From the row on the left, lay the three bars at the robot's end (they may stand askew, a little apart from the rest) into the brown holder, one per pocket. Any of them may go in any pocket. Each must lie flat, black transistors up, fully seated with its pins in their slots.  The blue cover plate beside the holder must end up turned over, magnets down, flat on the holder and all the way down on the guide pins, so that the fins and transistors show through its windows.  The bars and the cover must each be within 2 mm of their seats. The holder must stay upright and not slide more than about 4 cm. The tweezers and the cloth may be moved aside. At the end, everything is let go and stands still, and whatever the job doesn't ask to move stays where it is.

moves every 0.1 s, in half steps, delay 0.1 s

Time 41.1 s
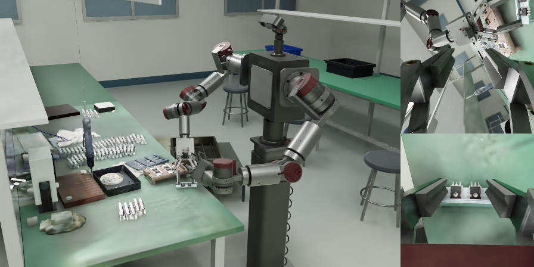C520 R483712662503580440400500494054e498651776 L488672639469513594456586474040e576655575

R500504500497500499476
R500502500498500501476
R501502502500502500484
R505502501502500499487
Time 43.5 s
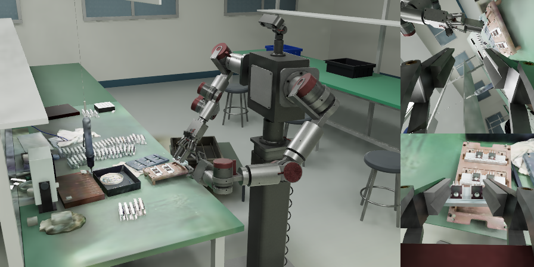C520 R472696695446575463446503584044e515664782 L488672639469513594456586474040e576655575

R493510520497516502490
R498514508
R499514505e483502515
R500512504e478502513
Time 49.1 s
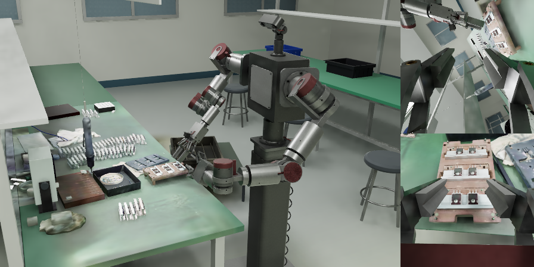C520 R470699702440571462453507588048e509666790 L488672639469513594456586474040e576655575

R440496556515490482474
R422494573521484476493
R398490594526484473500
R388488602528482469500
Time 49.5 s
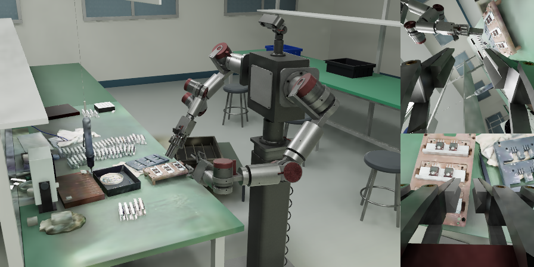C520 R458699714455583467444503583017e497661795 L488672639469513594456586474040e576655575

R396490591525484471500
R407494580521488476500
R432512558516492484500
R452528537510494489500
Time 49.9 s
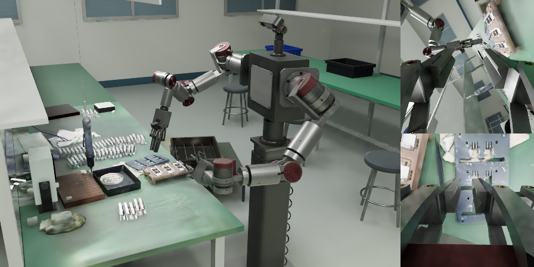C520 R439699732476595479434500575017e481649800 L488672639469513594456586474040e576655575

R477540516506498494500
R490546503e519520496
R497534499e522522494
R504524500
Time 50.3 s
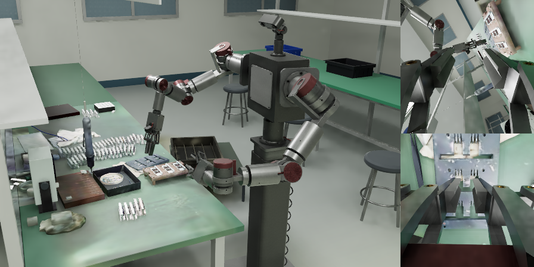C520 R434706735479596482433499574017e480648800 L488672639469513594456586474040e576655575

R502510499
R501504502
hold
hold
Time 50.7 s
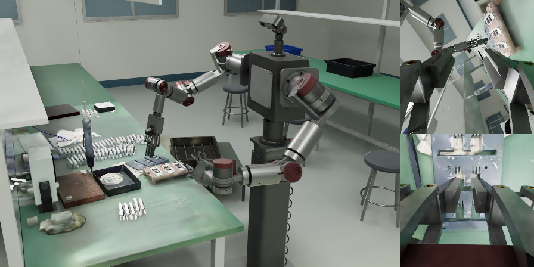C520 R434708735480596482433500574017e482650800 L488672639469513594456586474040e576655575

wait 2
R499504498498498501500
R497506499
R496510500497498499500
R496512498497496499500
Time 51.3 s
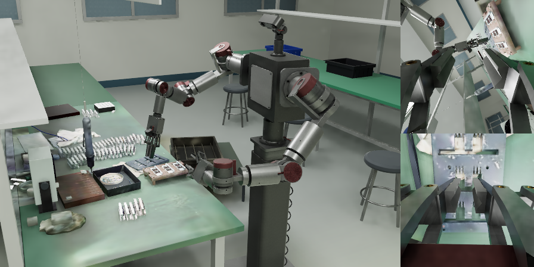C520 R434709734480596481432500573017e482650801 L488672639469513594456586474040e576655575

R497514499
R497514499
R497510499e512510493
R499506498e514510492
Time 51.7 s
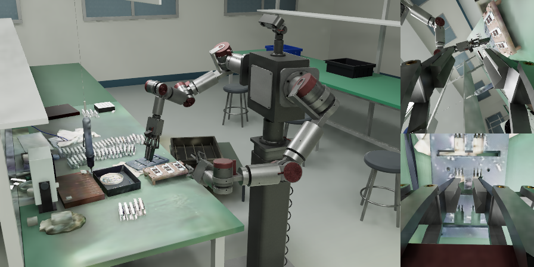C520 R433711734480596480431501572017e483651801 L488672639469513594456586474040e576655575

R503506498
hold
hold
hold
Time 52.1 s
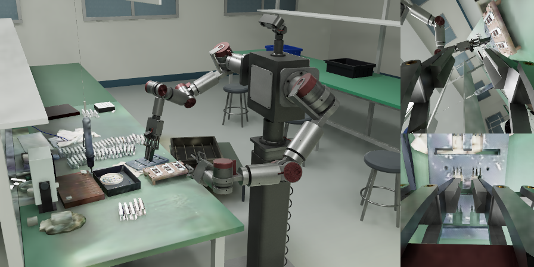C520 R433712734480596480431501572017e484652800 L488672639469513594456586474040e576655575

hold
R499502498
R499504498
R499508498
R497510499
R497510499
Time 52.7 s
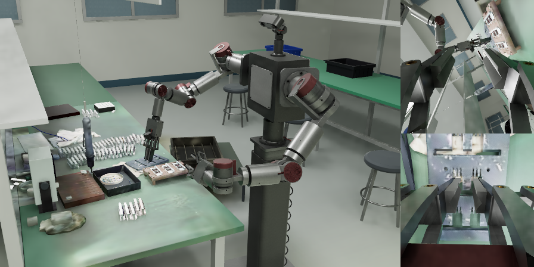C520 R433713734480596480431501572017e484652800 L488672639469513594456586474040e576655575

R498510497
R499506498500500500483
R500502500500500500483
R500502500500500500489
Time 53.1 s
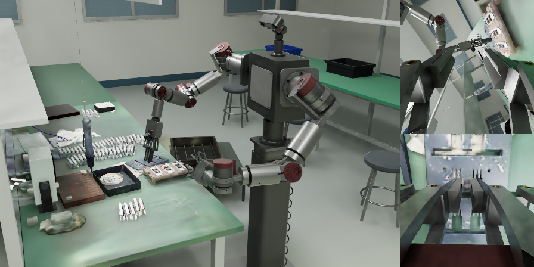C520 R432714733480596480431501572012e484652800 L488672639469513594456586474040e576655575

R500502500500500500489
R500500500500500500489
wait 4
R500490500 L499500503500500500495
R500480500 L499500505500500500495
R501458497499498503490 L494502522
R502442496 L492504537
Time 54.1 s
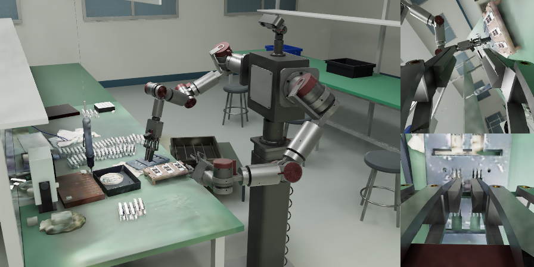C520 R433713734480596480430501572012e484652800 L488672640468513594456586473036e576655576

R512430488501484509490 L486508559
R523424480500472516490 L483512575
R542428469500454523490 L478512594e489512529
R556434461502440531490 L475514605e485510534
